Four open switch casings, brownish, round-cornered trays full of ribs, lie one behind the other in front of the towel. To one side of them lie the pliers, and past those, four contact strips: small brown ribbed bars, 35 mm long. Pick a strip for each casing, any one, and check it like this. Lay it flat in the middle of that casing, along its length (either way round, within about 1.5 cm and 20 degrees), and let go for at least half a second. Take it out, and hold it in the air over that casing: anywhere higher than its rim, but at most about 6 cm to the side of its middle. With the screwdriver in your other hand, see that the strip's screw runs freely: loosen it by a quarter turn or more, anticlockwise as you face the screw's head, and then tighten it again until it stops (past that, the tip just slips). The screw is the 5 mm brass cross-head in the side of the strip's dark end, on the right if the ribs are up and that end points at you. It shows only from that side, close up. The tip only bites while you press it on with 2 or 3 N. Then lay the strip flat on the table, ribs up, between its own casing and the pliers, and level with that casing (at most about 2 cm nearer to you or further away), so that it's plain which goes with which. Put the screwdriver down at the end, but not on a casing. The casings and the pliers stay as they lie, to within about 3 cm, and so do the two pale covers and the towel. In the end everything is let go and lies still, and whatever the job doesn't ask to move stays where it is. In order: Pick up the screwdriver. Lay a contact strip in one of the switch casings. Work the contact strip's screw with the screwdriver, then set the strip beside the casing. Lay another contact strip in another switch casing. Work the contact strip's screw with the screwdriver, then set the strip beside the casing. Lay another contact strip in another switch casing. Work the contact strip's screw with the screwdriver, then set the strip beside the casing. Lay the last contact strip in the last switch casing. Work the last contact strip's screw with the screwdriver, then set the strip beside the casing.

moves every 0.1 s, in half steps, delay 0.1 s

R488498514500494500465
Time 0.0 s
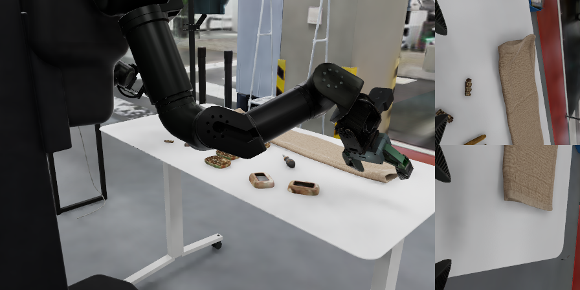C520 R606609482550577540569492428097e495560438 L472608639579558519530492405096e380570553

R479498527502486501466
R465496544502478501470
R459494550502474501485
R463494547503476499500
R462496545503476499500
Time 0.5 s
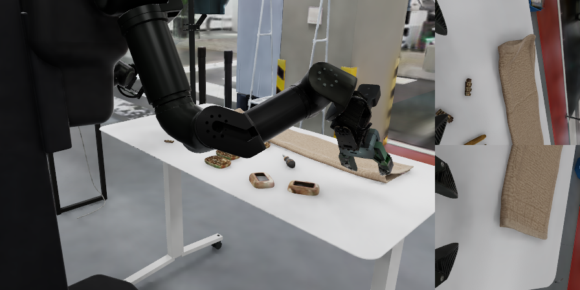C520 R598608492542576550581494442063e494560436 L472608639579558519530492405096e380570553

R455496552503472502500
R461496546502476501500
R461496546502476501500
R456498555503472502500
R461500546503476499500
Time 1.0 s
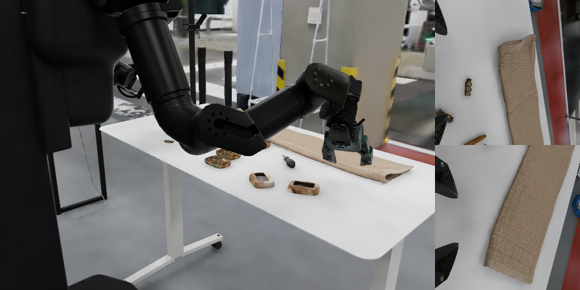C520 R586607507526574562593497464063e494560434 L472608639579558519530492405096e380570553

R462506545502476501500
R456512550502472501500
R461512546502476501500
R461514546503476502500
R460514552504472501500
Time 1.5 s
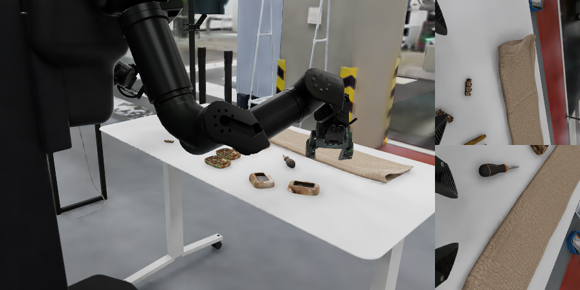C520 R576609519512573567599499484063e495559434 L472608639579558519530492405096e380570553

R464514546502476501500
R469512539502480501500
R472508537502482501500
R475508529502484501500
R480506525502486501500
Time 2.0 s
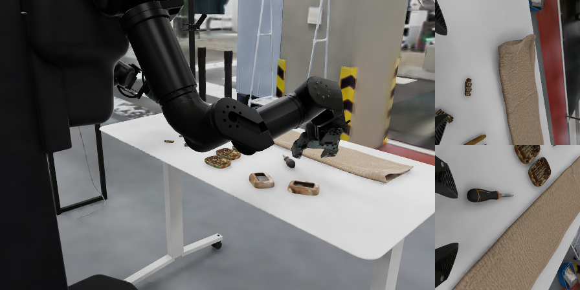C520 R568612529498571570600500502063e498559437 L472608639579558519530492405096e380570553

R485506519500490500500
R491502513500494500500
R492502512500494500500
R492502512500494500500
R490502510502494501500
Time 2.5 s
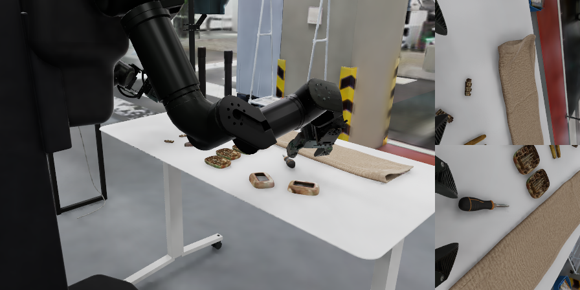C520 R565614533493571570600500509063e499558439 L472608639579558519530492405096e380570553

R492504512503494499500
R491504513500494500500
R489502512500494500500
R494500508
hold
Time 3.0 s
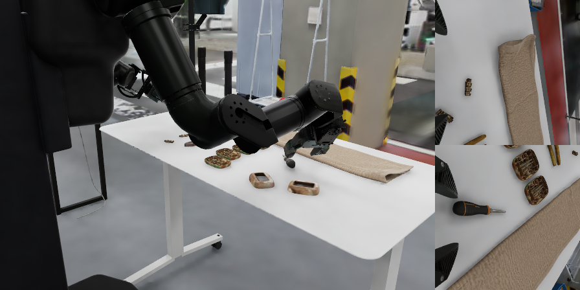C520 R563614535491571570599500513063e500558440 L472608639579558519530492405096e380570553

hold
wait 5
R491508503
R479518505500502500500
R474524509502504501500
R478526511
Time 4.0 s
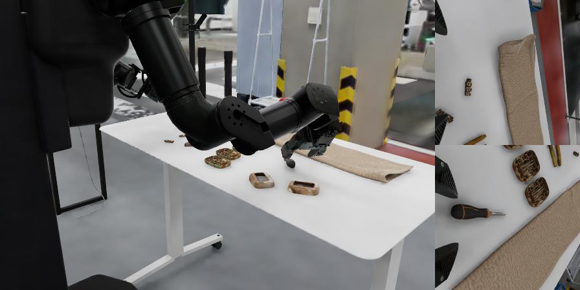C520 R560617536491570571599500512063e498559440 L472608639579558519530492405096e380570553

R483522510499504502500
R488514507
R492512509
R499512509
R500512510
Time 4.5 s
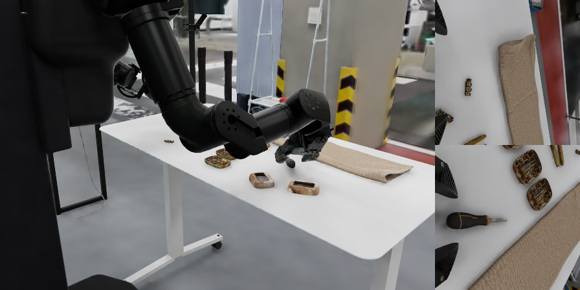C520 R557621538492571570599501511063e496561441 L472608639579558519530492405096e380570553

R500508510
R499510512
R500508510
R501504506500500500460
R502500501501500498460
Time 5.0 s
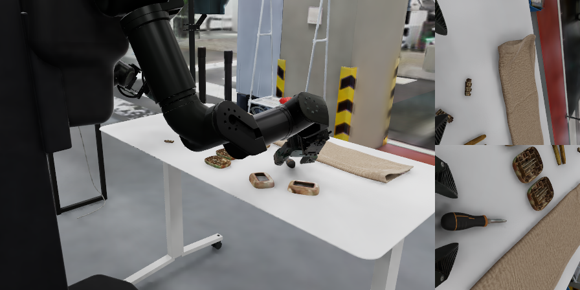C520 R557623541492570570599501511045e496561443 L472608639579558519530492405096e380570553

R502500501501500498460
R501502498500502500465
R501502498500502500475
R501500498500500500475
R501500498500500500475
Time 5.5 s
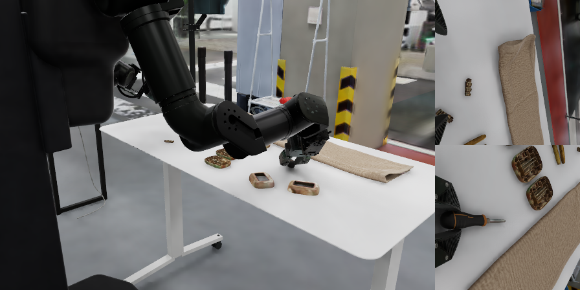C520 R557623541492570571599501511026e494562443 L472608639579558519530492405096e380570553

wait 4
R500484500
R500466500500504500490
R496458507501516498490
R490464510501528498490
R473480523502534501490
R466492528502534501490
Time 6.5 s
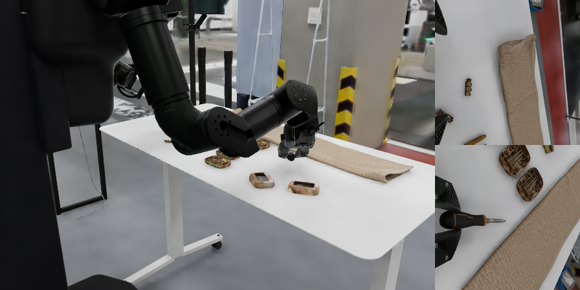C520 R555616542508571570599500488026e486565445 L472608639579558519530492405096e380570553

R464496531502534501490
R465496530503536499490
R463496533503536499490
R460498533503534502490e443512534
R462496535503534502490e448508534
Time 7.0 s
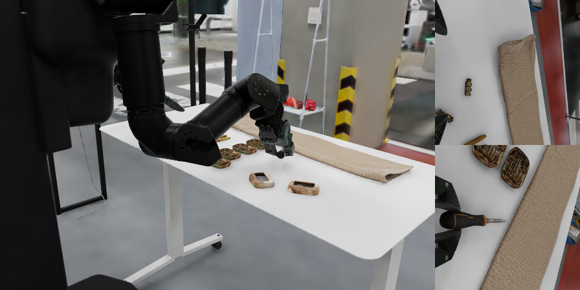C520 R549617548530571564591500458026e471570453 L472608639579558519530492405096e380570553

R464496529502534501490
R460496533503534502490
R460498533503532502490
R477496520502518501490
R485506514502514501490
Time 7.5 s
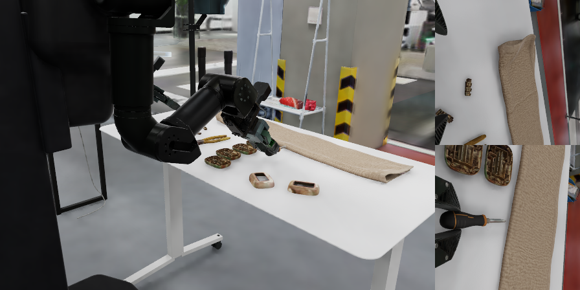C520 R542618553547571552574500432026e463571458 L472608639579558519530492405096e380570553

R494512508501518498490
R489518509500514500490
R491512506500508500490
R494508505
R497510505e518500484
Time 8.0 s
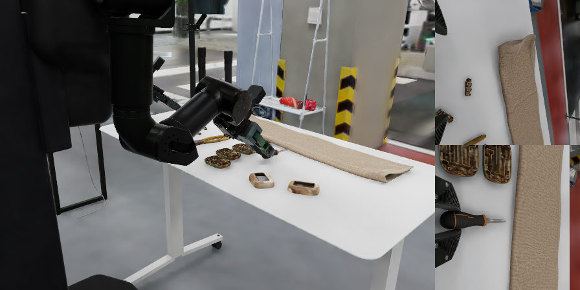C520 R542621554552571547567500426026e463571457 L472608639579558519530492405096e380570553

R498514503502502501490e526500479
R504514498
R503504502
R499502502498498499527
R500502500498498499527e516498491
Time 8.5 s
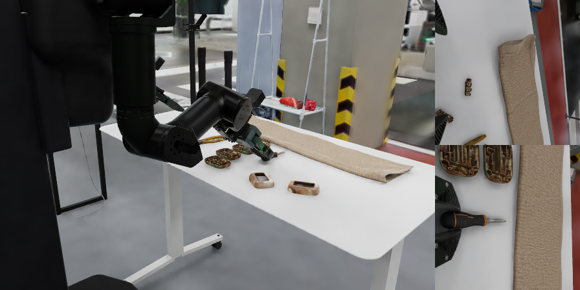C520 R541623554552571547566501425035e465571455 L472608639579558519530492405096e380570553

R500502500500500500524e514498493
R503498499500500500510
hold
R501496503
R501496503
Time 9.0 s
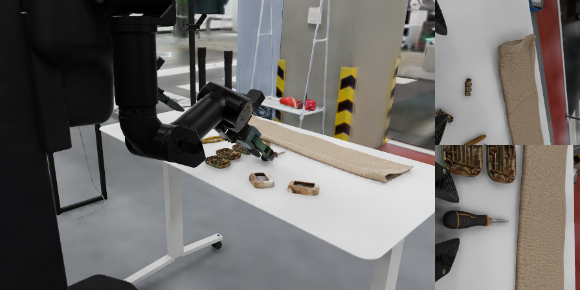C520 R541623554552571547567501425051e466571454 L472608639579558519530492405096e380570553

hold
hold
hold
hold
hold
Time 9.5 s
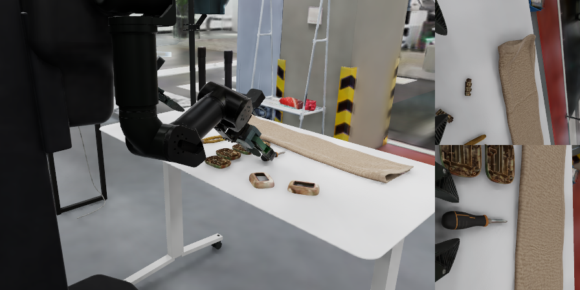C520 R542622555553569548566501425051e466571452 L472608639579558519530492405096e380570554

R503496502506500492500
R507494504514500483500
R500500500516500480500 L507506497499504504460
R497506498517500478500e506494441 L513512495500506510460e477490538
R496508499517500478500e514492447 L527518492503512517460e481484557
R498514496513500480500 L531524490503516521473
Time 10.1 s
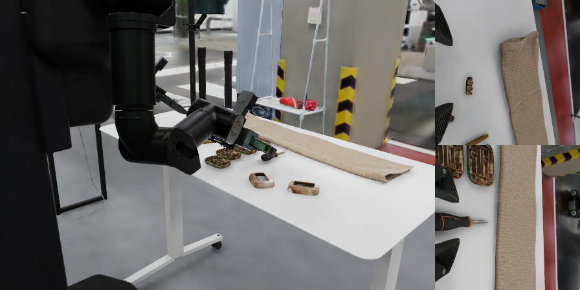C520 R544619557566547558565501424051e465570444 L475611638574565515525494403056e379569559

R494512498508500488500 L527516492503510514488
R496514499507500490500 L523512494502508511495
R501508503511500488500e518496491 L519516494501508513500
R496516499508500491500e524496492 L519510496502508511500e505486535
R500512500504498491500 L517508497502508508500e502486533
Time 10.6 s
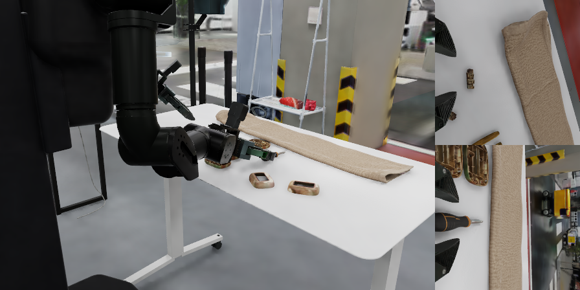C520 R544620557571535561565501424051e467570441 L480615636568572511518498402049e381566567

R502508501504500493500 L511508498502506508500
R499506502 L508504498
R498506503504500493500e515498503 L508504498502504504500
R500502507510500490500e518500510 L508508498501504506500
R501512503508500488500 L511508498500506507500
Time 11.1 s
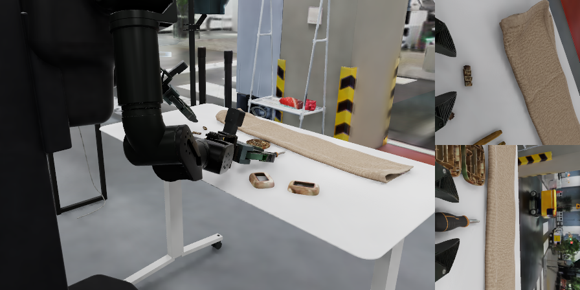C520 R545621557574525563565501424051e469570442 L482617635565576509514499401049e382564571

R501508503504500493500 L507504500501504506500
R495508504
R498500503e510498500
R498502503e508498498
hold
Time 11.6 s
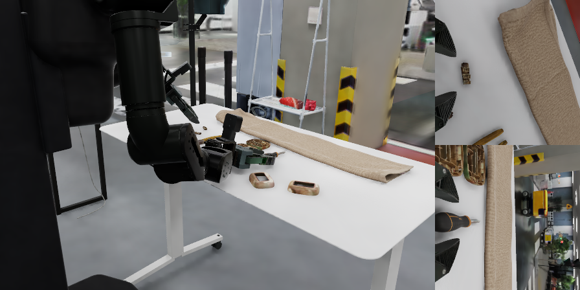C520 R545621558574523563565501424051e470570443 L483617635564577508513500401049e384564573

hold
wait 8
R501500498 L512512501500502500500
R501502498 L521522502500504500500
L522522500
R501504498e517496497 L521516497498504499500
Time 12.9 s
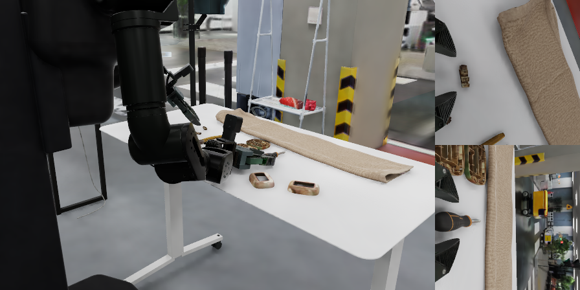C520 R545622558574524563565501424051e472569443 L486621636563577508511501401049e386563574

R500502500498500499500e521496495 L515510496
R501502498 L512508496
R501502498 L513510495
R502504497 L515510496
R502506497 L513510495
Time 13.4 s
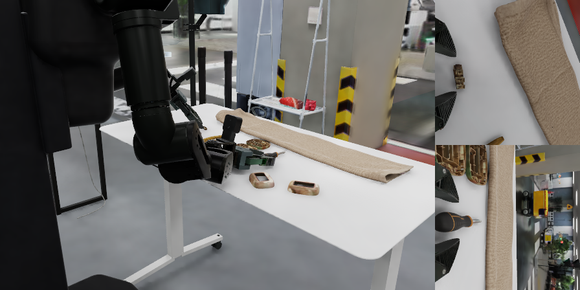C520 R545622557574524563565500424051e474569443 L488623636563577507511500401049e388563575

R501504498 L515510496e503494509
Re516496498 L511506495498502499500e500494510
R500500500500498500460e516496498 L501504498499504502473
R503502499498498499460 L498504499500502500473
R501502498500500500460 L498506496500500500479
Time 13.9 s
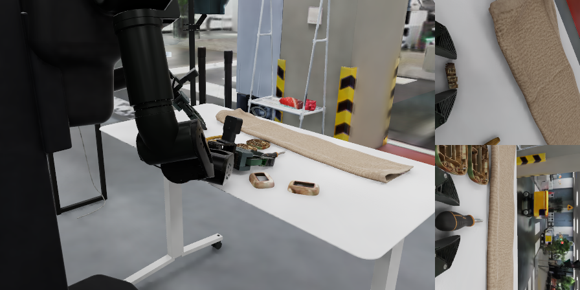C520 R545623557574524563565500424026e475569443 L490623637565576506509500400033e389562576

R498502499500500500475 L496508495499500502490
R498502499500500500475 L495508497497500501490
R500502500500500500475 L495508497497498501490
L495508497
L495506497
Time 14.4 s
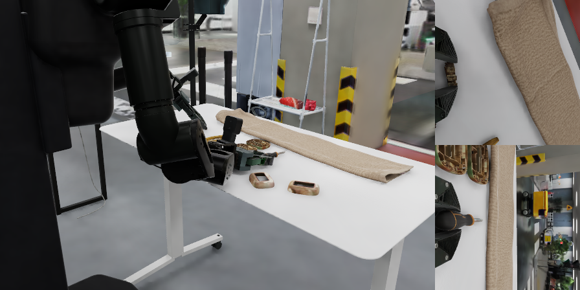C520 R545623557574523563565500424026e475569443 L490623637565576506509500400033e389562576

L495506497
L495506497
L498506496
L498506496
L497506498
L498506496
L498506496
L497506498
L498506496
L498506496
L497506498
R498488499 L497492498
R498476499 L498480496
R496452492503492507490 L502460487500496500490
R491436484504484512490 L509442480503492499490
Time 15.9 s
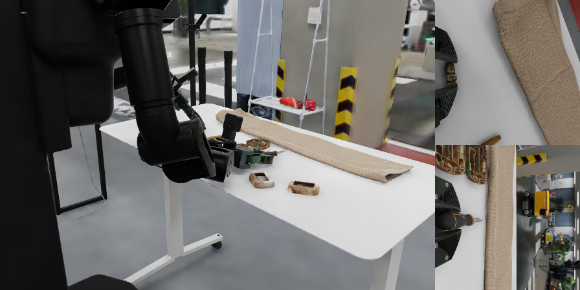C520 R544620557572526565567502426026e477567438 L488622635562578506512498401033e389563574

R487438462503482514490 L518452456503490495490
R479450449504482515490 L522472435503490495490
R478462451503484514490 L517486432499492497490
R479466452501484513490 L519482433501492496490
R476464450503482514490 L516484434502490497490
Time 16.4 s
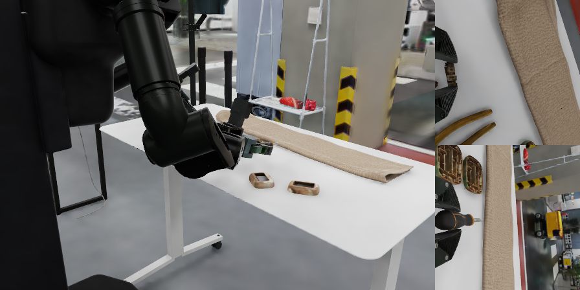C520 R538609546556534575576514437026e484556418 L490617622561578514523500403033e389567564

R477464445501484513490 L518488423501492496490e498516450
R477464445501484513490e516436434 L519488426501490496490e499514451
R474462449503482514490e518430437 L517488425501490496490
R477466445503484514490 L521486423501492496490
R475464447503482514490 L517488425501490496490
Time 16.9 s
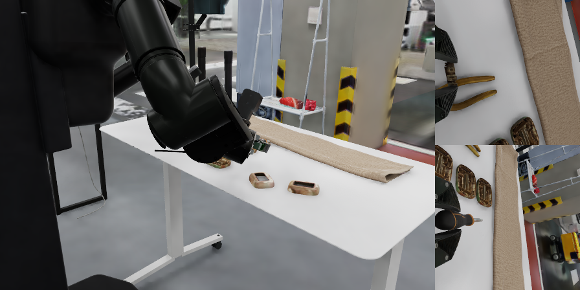C520 R532601532539539583582526449026e490539402 L492617603559578521533500406033e389571550

R473466448503482514490 L518486427501490496490
R474466449501482513490 L517488425499490497490e500502454
R470470448500482514490 L518488427501490496490e487502477
R470470448500482514490 L517486429501492496490
R466474448500480514490 L513488431499490497490
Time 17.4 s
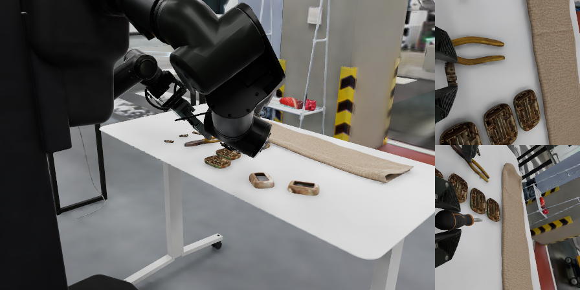C520 R527593518522541588584538461026e497516393 L494617584557578528543501410033e389572538

R457476449500478517490e446460458 L515488428499490494490
R466470440500482517490e408482443 L517488429499490494490
R486462439503490514490 L515490428499490497490
R484462448503488514490 L515490428499490497490
R482466449503486514490 L516492424499490497490
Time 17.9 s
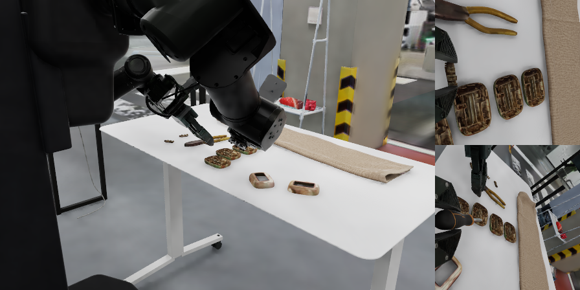C520 R517586504496542591582553479026e489504386 L495616565553577535554501416033e385572533

R482464449503486514490 L516492424499490497490
R488476461500490510490 L517492429498490496490
R497484476501496503490 L514492440498492496490
R496486485501496503490 L512492450499494497490
R495490487 L511490462499494497490
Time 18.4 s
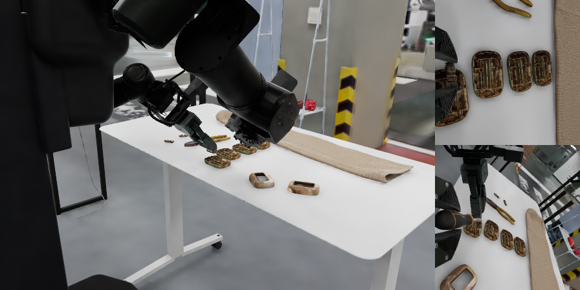C520 R514581496487541590580559485026e483501383 L497616550550577539560501420033e385571531

R498490492502498501490e488502497 L511490469
R497494493 L511488483
R501494498 L511490488499496497490e506502526
R500496500 L511488488499494497490e509502530
R499496502 L511490491
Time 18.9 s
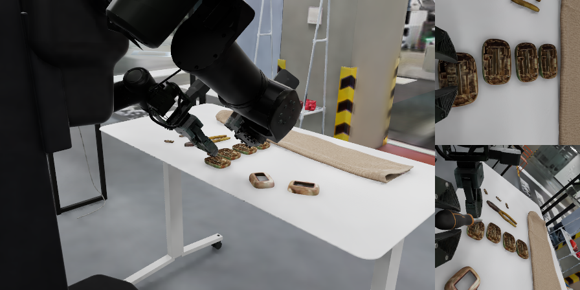C520 R513581495486541590579559486026e481501383 L497616544549578540563501422033e386572532

R499496502 L510490490
R499496502 L510490490501496496490
R499496502 L511490488501496496490e508502517
R499496502 L507492490e508502527
L508492503
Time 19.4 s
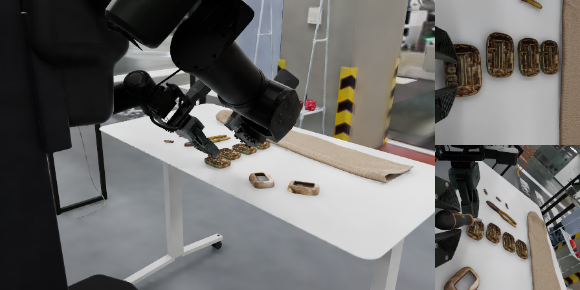C520 R513580495486541590579559486026e481501383 L498616541549577541563501423033e387572534

L508490506
L507490504
L507490504
L507490504
L505494503
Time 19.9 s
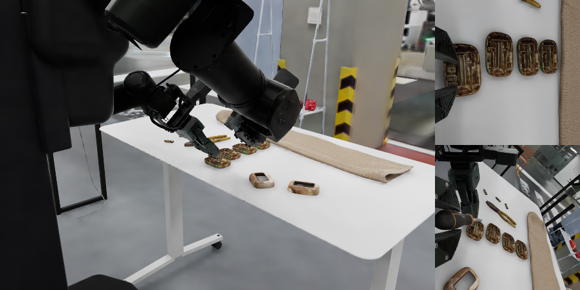C520 R513580495486541590579559486026e481501382 L498615541549577541564501423033e387572535

L503496502
hold
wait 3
L505506511500502500490
L511512520498504499490
L506510519
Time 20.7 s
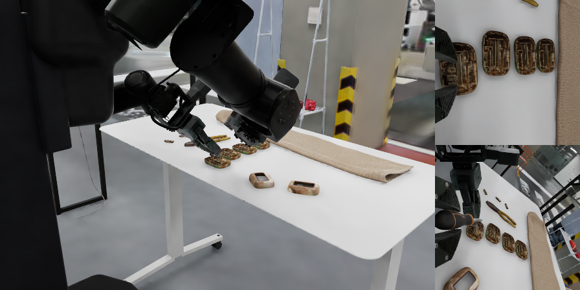C520 R513580495486541590579559486026e481501382 L500616543551577540562499422033e388572538

L506512516502504501490e507500536
L508514513e508498542
L508514517502504501490
L508510510
L503508507
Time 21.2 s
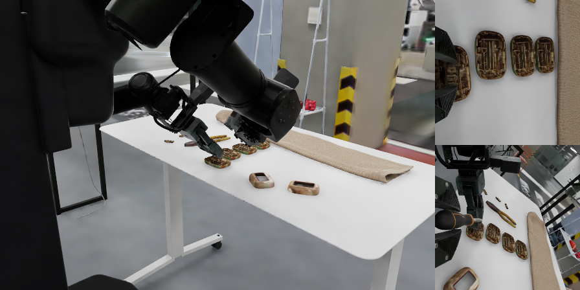C520 R513580495486541590579559486026e481501382 L502618546552577538560500420033e389572544

L501510506500502500490e500498524
L501514503e500498529
L501516503
L499512497
L498506499500502500517
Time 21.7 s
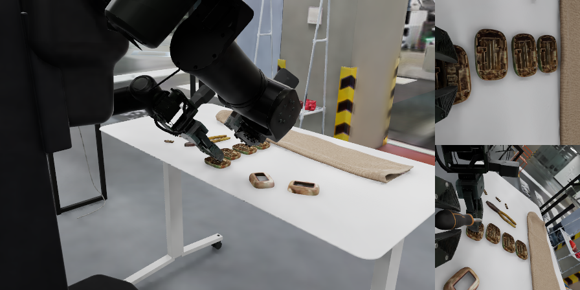C520 R513580495486541590579559486026e481501382 L502621547552577538560499420033e389571548

L500502500500502500517
L500502500500500500513
L501500498500500500505
hold
hold
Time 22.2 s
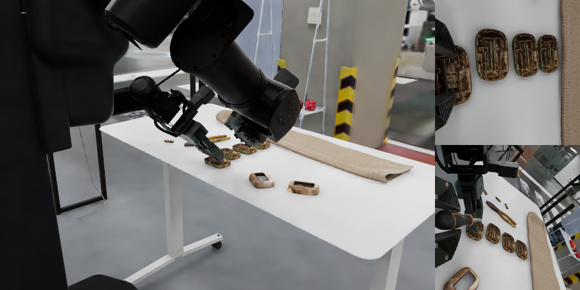C520 R513580495486541590579559486026e482499383 L502621547552577538559500419047e389571548

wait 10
Re523478506
Re544458513
R496506499e554452520
R497506498e556452524
Re562450530
R500498507e569452537
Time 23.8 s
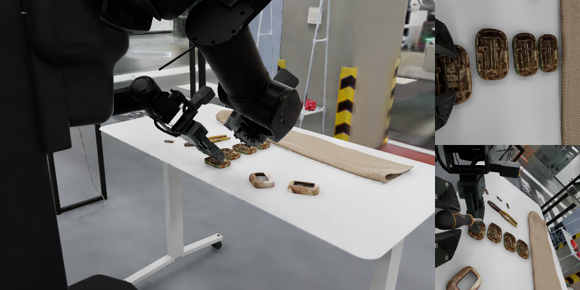C520 R513580494486542590580559485026e490490386 L502621547552577538559500419047e389571548

R499498509e573454545
R500498510e582450553
R499498509e593446566
R497500508e580454559
R496502507e569466552
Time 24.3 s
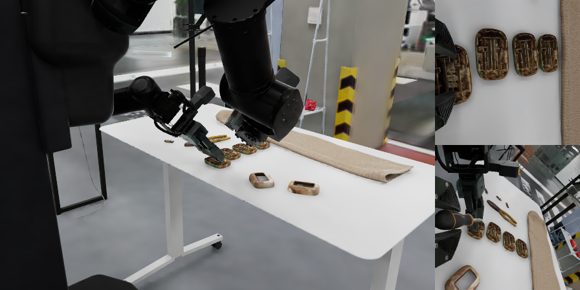C520 R514580494486542590580558485026e498484390 L502621547552577538559500419047e389571548

R494502508e557476544
R493502510
R493502510
R499498509e527494521
R503496509e525492520
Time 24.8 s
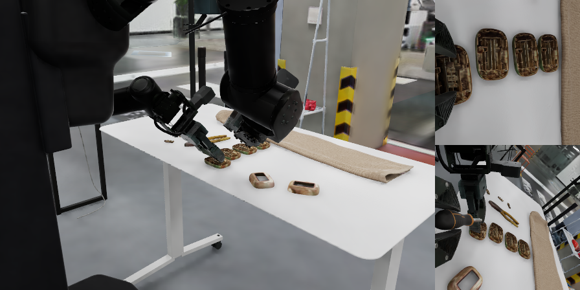C520 R513580494486542590580559486026e502482394 L502621547552577538559500419047e389571548

R498498506
R500498507
R502496508
R498500503
R496504499
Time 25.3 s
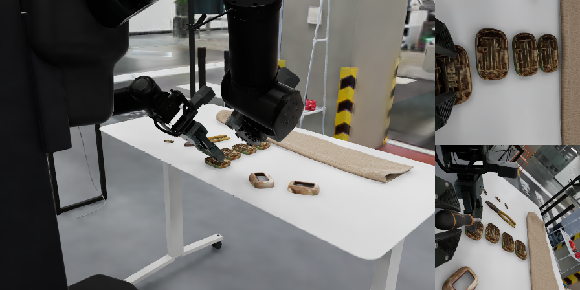C520 R514580495486541590580559486026e504481395 L502621547552577538559500419047e389571548

R497502501
hold
hold
hold
L497500498492500512500
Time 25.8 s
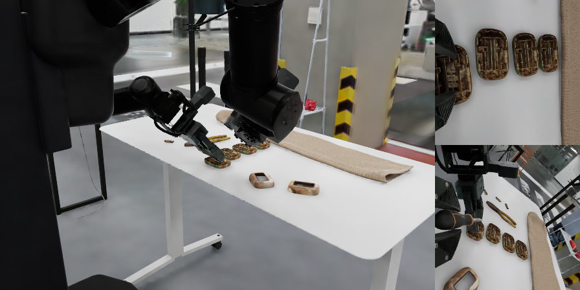C520 R513580495486541590579559486026e504481396 L501622546551578537559500419047e391571547

L495502497483500522500
L504496505488498514474
L504496512498498503474
L499500504500500500480e500498510
L499500502500500500490
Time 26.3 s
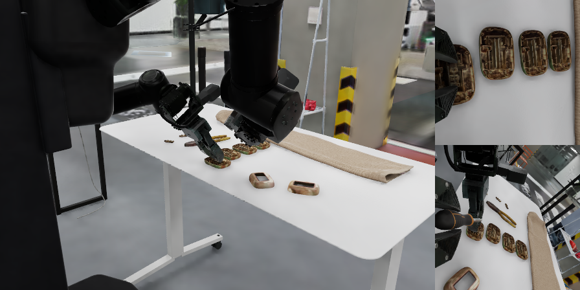C520 R513580495486541590579559486026e504481396 L501621546544584531559499419033e394571547

L499500502500500500490
L499500502500500500490
R498502503 L499490502498498499490
R497502508 L499478502497496498490
R492504516499498502490 L499470504493486493490
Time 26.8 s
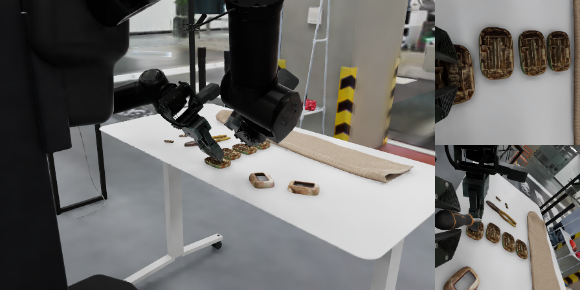C520 R513581496486541590580559485026e505481396 L501619546544584531560498420033e394571547

R488504521 L501468503488478489490
R489502524 L501476503482472488490e483502496
R489504524498498499490 L501484506480470487490e482502502
R488504525 L496488509482472488490
R488502525500496500490 L495488504482472488490
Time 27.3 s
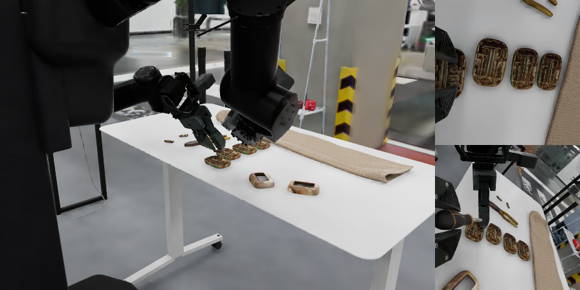C520 R511582501486543589579559485026e506484396 L501613548546583530576480438033e390571545

R488502525497496501490 L497488505482470488490
R490502525 L499486502480470487490e483502489
R489500527 L499486504480470487490e485500497
R489504524 L499488504483472486490
R488504525498498499490 L499486502483472486490
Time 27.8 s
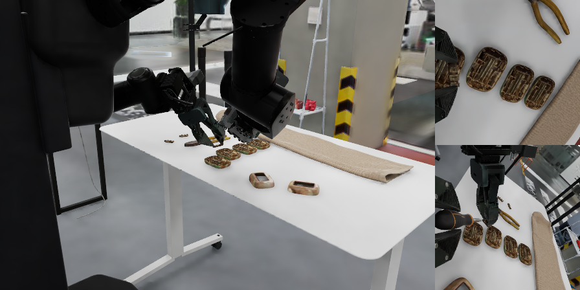C520 R509584507484544588580559484026e508488397 L501610550549582529586460468033e386572540

R488504525 L496486502480472487490e490500486
R488500525 L498486506480470487490e492500497
R489502524499498502490 L499488504482472488490
R488504525497496501490 L502486501482472488490
R489502527 L501486503480470487490
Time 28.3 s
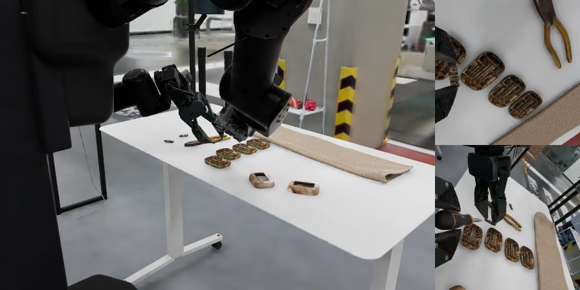C520 R507585512483546587580558484026e510491398 L501606552550581529585448496033e385572535

R488502525 L498486506480470487490e498500496
R489504524498498499490 L497488505480470487490e500500507
R488502525 L502486504483474486490
R489500527 L502486501483472486490
R486504527499498502490 L498488503480470487490
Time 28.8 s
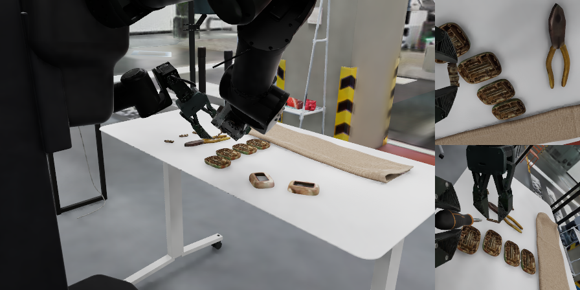C520 R504587519483548586580558484026e512497400 L501602555553579530573439532033e385572531

R488506528 L501488503480472487490e511502512
R492508533 L503490499487482491490e513502523
R491512530498498499490 L503492499496494495490
R494510527 L501496498497496498490
R496506524 Le508502527
